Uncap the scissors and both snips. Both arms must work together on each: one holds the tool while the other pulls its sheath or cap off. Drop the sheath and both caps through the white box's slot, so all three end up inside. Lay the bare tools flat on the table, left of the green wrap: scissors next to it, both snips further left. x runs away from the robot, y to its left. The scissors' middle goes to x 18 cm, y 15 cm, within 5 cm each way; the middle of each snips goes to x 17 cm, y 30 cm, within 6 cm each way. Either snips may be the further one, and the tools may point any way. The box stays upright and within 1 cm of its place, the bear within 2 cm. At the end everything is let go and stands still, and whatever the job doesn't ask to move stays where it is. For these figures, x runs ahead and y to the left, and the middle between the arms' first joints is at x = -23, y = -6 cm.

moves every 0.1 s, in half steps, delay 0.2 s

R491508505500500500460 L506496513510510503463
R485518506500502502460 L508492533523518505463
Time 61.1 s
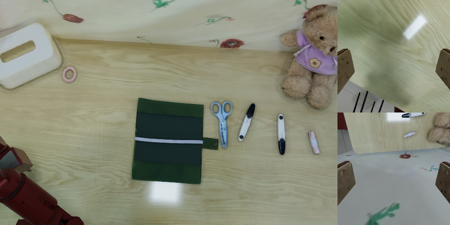C579 R610672258498600501513499599074e568588201 L406746253497600500582502558074e446724221

R467538514500502500481 L521486564533526508486
R452556522498502500493 L533480591538532512500e499518470
R447588528498494502500e497516527 L557476608540534516500e494524464
R451610532498486502500e508516535 L572474617538534518500
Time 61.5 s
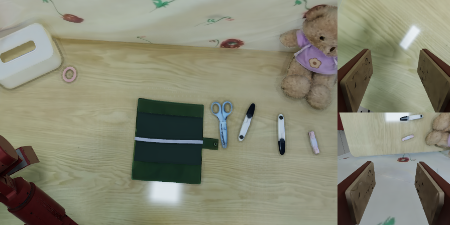C579 R603679261499600502513499599034e566590204 L412743265493597521591497542039e449725216

R459620529498460500500 L588480597528528513500
R465626528500436498500 L593484576519520510500e498508486
R469628528500428500500 L594490552526544517500e469534461
R469628526498424500500e526546569 L591494536535570528500
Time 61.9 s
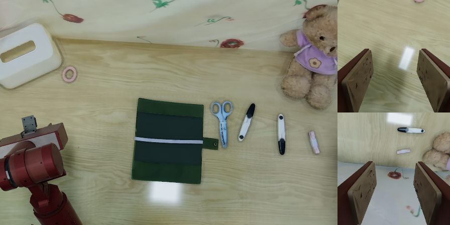C579 R593704269499600502482498598033e566597213 L430739285490590543597499523038e449729208

R469628526498424498500 L595500517541580540500
R469630528498422498500 L595502507548582549500
R471630525498422500500 L592506494551578559500
R472628523498424500500 L589508486554574564500
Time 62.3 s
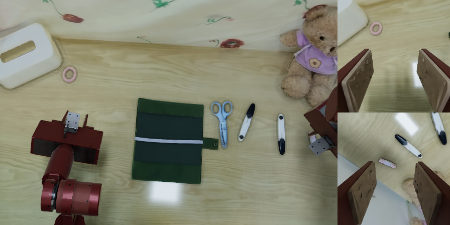C579 R584734276500600501423499564033e568611227 L453739289502567574587535466038e433739192

R476610521498426498500e491588547 L561506491547556555500
R482594516498426498500e484584534 L536502496539538546500e420510469
R489564509498446498500 L514498500521518526500e469502477
R498540502498468498500 L502500502505504506500
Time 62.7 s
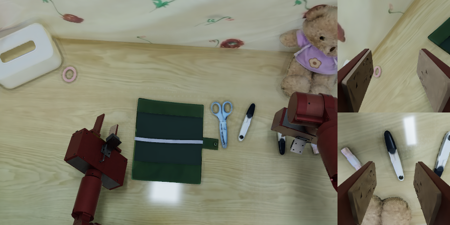C579 R578755281500600500401500513033e568624236 L466740287512544589552574457038e416744181

R504518502498486500500 L497498506
R506508497e494510501 L496498504
R508502497e492506499 L496496504
R508502497 L496496504
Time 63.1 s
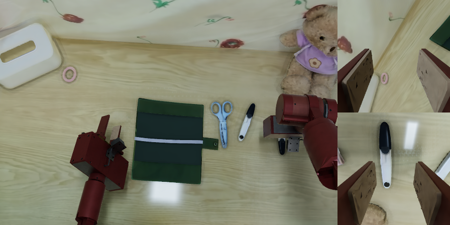C579 R577758282500600500400500502033e568630238 L466740287512543589551575457038e414745179

R508502497 L496498504
R508502497
R506500499
hold
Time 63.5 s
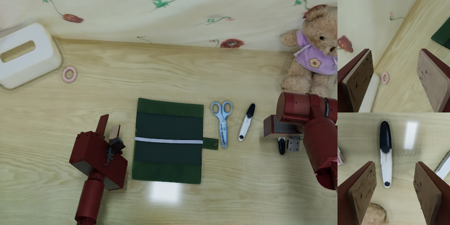C579 R577758282500600500400500502033e567630238 L466740287512543589551575457038e413745179

hold
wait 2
R503508508
R504516516
R510536531
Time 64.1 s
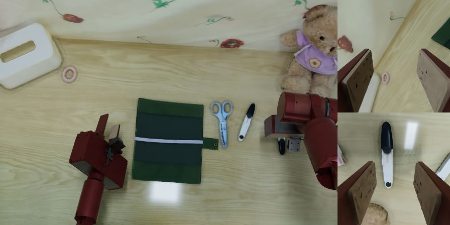C579 R578759283500600500400500503033e568633240 L466740287512543589551575457038e413745179

R515550545500498500500e506570521
R515554541e506576517
R512550535
R508540521
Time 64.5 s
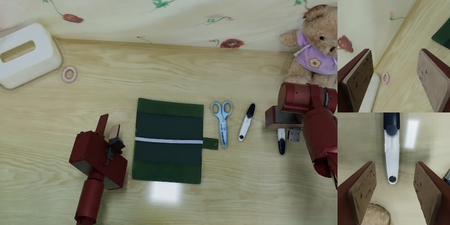C579 R581767291500600500400500502033e570642242 L466740287512543589551575457038e413745179

R505532509
R503526506
R500522502
R500514500500500500474e490516497
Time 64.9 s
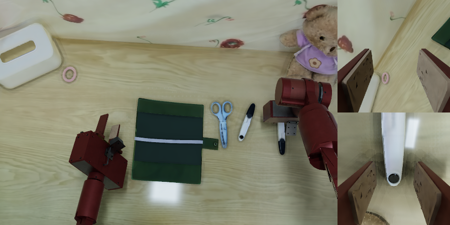C579 R581775294499600500400499502033e571651244 L466740287512543589551575457038e413745179

R500506500500500500474e487510495
R500500500500500500491
R500500500500500500492
R500500500500500500492
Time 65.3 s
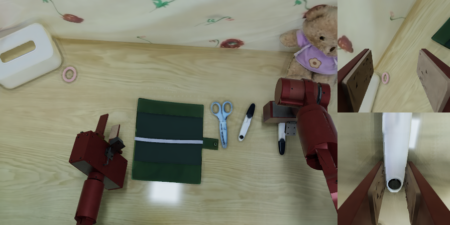C579 R582776294500600500400500502016e570654244 L466740287512543589551575457038e413745180

hold
R500486500
R500472500
R477448507
R455430511502500502490
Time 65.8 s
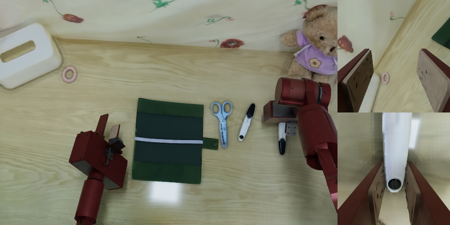C579 R581772294500600500400500502016e569650243 L466740287512543589551575457038e414745179

R412438522506508515490 Le511498487
R378454528509518527490 Le512498484
R366460529510524537490 L514500496
R364458530511526543490 L526496495
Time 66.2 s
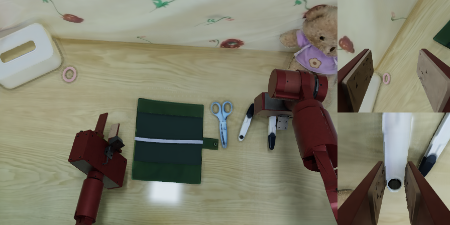C579 R565762297490599503401490509016e566643241 L466739288512543590551575457038e415744179

R367458531507528545490 L549492492
R366458529505528546490e531482511 L569490490
R367458531503526548490e536490514 L579488489
R367456531504524550490 L581486489
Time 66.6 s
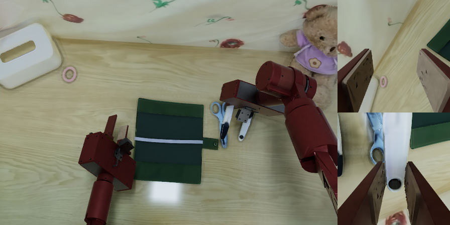C579 R535752304460590515413457526016e567639241 L475738286512543590551575457038e422743179

R384464525499524548490 L579486489
R402468521498522549490 L577488487e547488523
R435480515498516536490 L557490491e529494529
R461490509497510525490 L538490496
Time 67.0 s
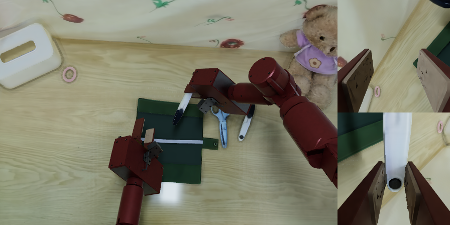C579 R510744309433571524439430538016e573641244 L492736283512543589551574457038e433741180

R482494504497504512490e521514510 L520496498
Re515504504 L508498499e502500504
hold
hold
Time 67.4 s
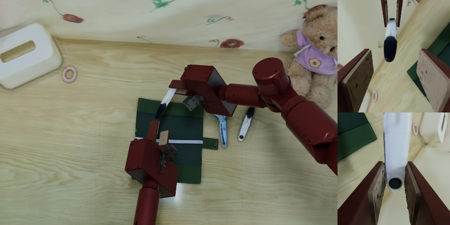C579 R505743310427563526449425542016e578645247 L496735283512543590551575458038e437740184

hold
hold
L499504512
L499508524498502500500
L501512540
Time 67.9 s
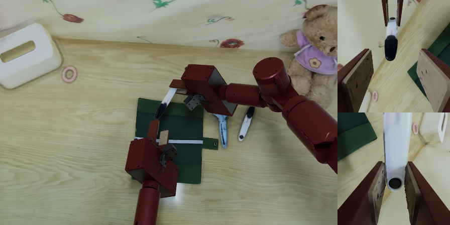C579 R505743310427563526449425542016e578645247 L496735284512543589551575457038e436740187

L502518550e489500562
L503516542e485500560
L502512534
L502506518500500502469
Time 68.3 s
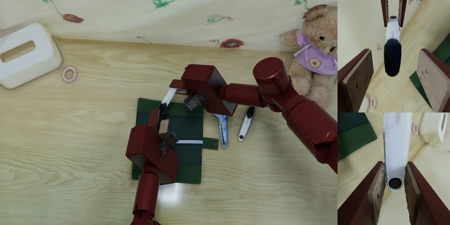C579 R505743310427563526449425542016e578645247 L496739293513543589550575457038e435740193

L501502506498500502469
L500500502498500500490e494500517
L502500502500500498491e492500515
L500500502502500500491
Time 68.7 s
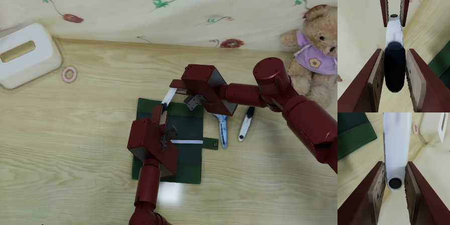C579 R505743310427563526449425542016e578645247 L497740294512544589550575456018e434740197

hold
hold
hold
L495498491
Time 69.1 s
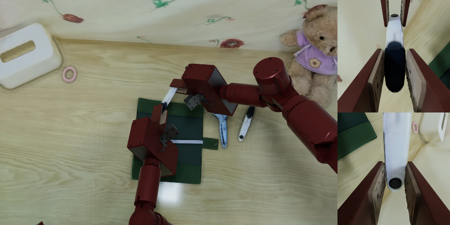C579 R505743310427563526450425542016e578645247 L497739294512544589550575456018e433741197

L490496481
L480494464
L472490449
L456490453498500504490e464512482
L441490460499500506490e454512489
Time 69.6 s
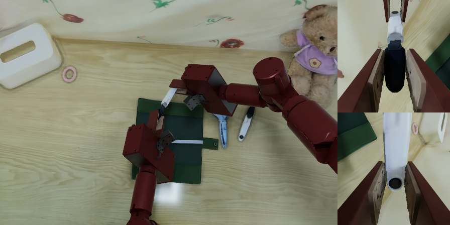C579 R505743310427563526450425542016e578645247 L493738288513543589550575457018e430742195

L411496500492502539490
L389502535486504572490
L381498552479506581490
L377496552473508584490
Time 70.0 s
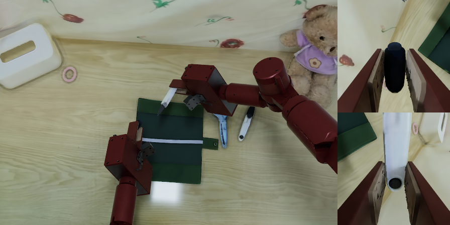C579 R505743310427563526450425542016e578645247 L472737288497553585517584449017e425742200

L380498558471510578490
L380502564468512572490e492478569
L385504571477510545490e478488539
L392510573486506522490
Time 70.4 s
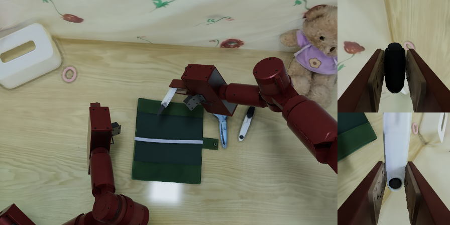C579 R505743310427563526450425542016e578645247 L447737301473561574468567433017e420739215

L392516579481512528490
L395518584474520537490e459480547
L399518586470524538490e473476547
L405520585468524538490
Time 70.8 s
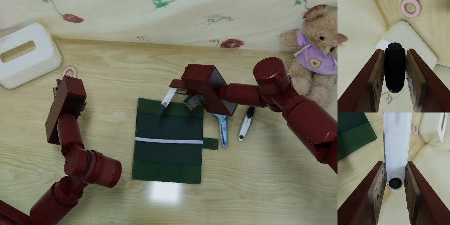C579 R505743310427563526450425542016e578645247 L427741315466565568449548429017e414736224

L418516576468526538490
L431512564466526536490e515470545
L455508543473520527490
L475502527480516518490
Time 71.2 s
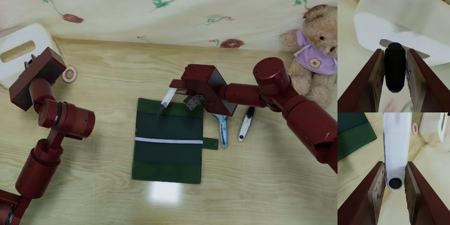C579 R505743310427563526450425542016e578645247 L410746331460571558426511434017e411730233

L487500512489508511490
L496498504e512500499
Le511502495
hold
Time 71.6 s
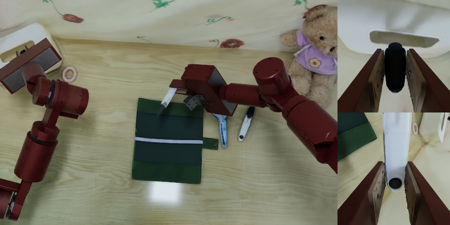C579 R505743310427563526450425542016e578645247 L407745334457572554421499439017e413727237

hold
hold
L500504514
L499506528
L496518533
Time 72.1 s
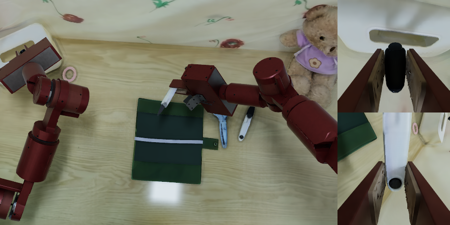C579 R505743310427563526450425542016e578645247 L406746335457572554421499439017e415727238

L492532533e530496497
L491534523e537502490
L495534511
L494520505500500500514
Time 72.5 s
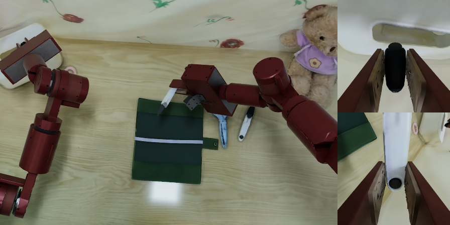C579 R505743310427563526450425542016e578645247 L405751342457572555421499439017e417725239

L498508502500500500513
Le525500491
Le525500491
L504500498
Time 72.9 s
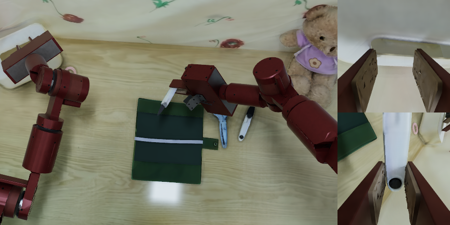C579 R505743310427563526450425542016e578645247 L404753343457572555421499439030e419725238

hold
hold
hold
hold
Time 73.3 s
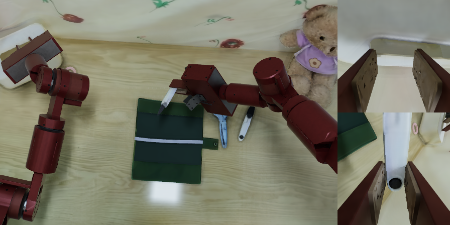C579 R505743310427563526450425542016e578645247 L405754343457572555421499439030e422725237

L505490493
L511480487
L529462469502500498500
L547450450e559506469
L572460427516486482500e577520435
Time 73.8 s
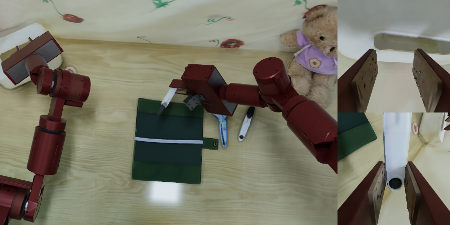C579 R505743310427563526450425542016e578645247 L407749339457572555421500439030e425726234

L592472411532474466500
L600480402538470459500
L600480404541468455500
L604482408539470453500e527528398
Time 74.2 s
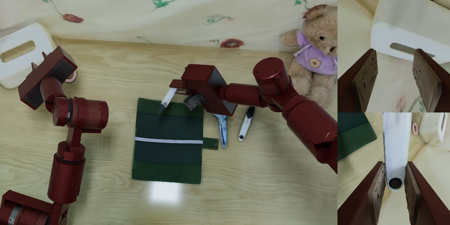C579 R505743310427563526450425542016e578645247 L425741322462569562435529429030e437731220

L609484411537474452500e512524410
L611484419526484463500
L616484424515492476500
L623484434523488453500e512504446
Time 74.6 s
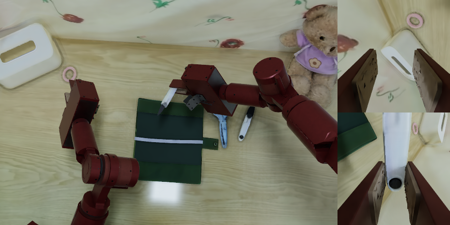C579 R505743310427563526450425542016e578645247 L450737302472561574467566433030e444735198

L628486441532486426500e483516442
L627488449531488416500
L631488453528490412500
L628492459519494421500e478512468
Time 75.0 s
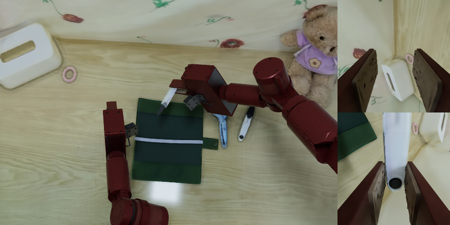C579 R505743310427563526450425542016e578645247 L478733290495553585517584449030e445736186

L623494464512498432500e476512499
L582510513508500463500
L547528555503502492500
L521528564e493502577
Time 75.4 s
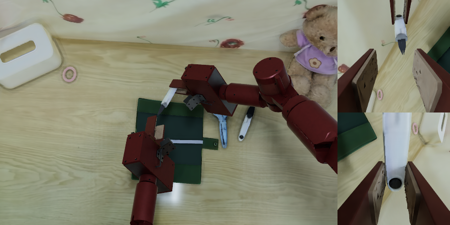C579 R505743310427563526450425542016e578645247 L499734288513544589550575456030e442738186

L511524557e483504578
L503514546
L504512532
L502506518500498500478
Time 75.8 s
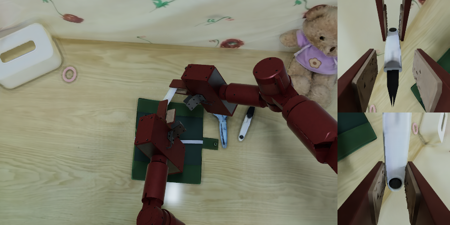C579 R505743310427563526450425542016e578645247 L501739299513544589550575456030e441738196

L501502508500500500478e486500534
L500500502500500500491e483502530
L498500502500500500491
L500498500500500500491
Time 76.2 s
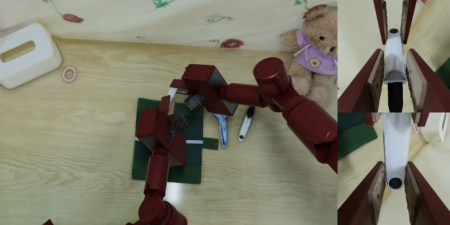C579 R506743311427563526449425542016e578645247 L502740300513544589550575456018e440738199

hold
R502500500500500500514
R502500500500500500514
R502498500502500500505
